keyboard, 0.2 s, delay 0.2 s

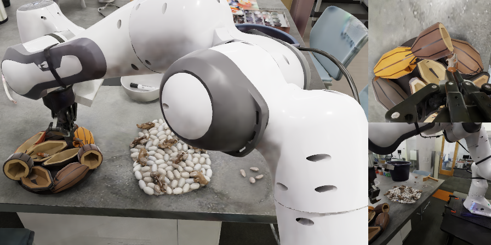R -291 586 625, -1 100 -2, -8 -2 -100, 6. Camera 717, 1 65 76, 100 -1 0

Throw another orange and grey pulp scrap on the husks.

> a1 f15 s1 x6
